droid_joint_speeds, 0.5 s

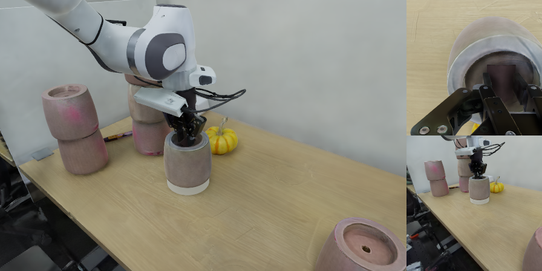R joints -1 4 5 -127 0 137 4, 553 42 156, 7 0 -100, 0 100 0, 31. Camera 76 -368 556, 69 50 -52, 59 -81 0

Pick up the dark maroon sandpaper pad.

[0.00, 0.00, 0.00, 0.00, 0.00, 0.00, 0.00, 1.00]
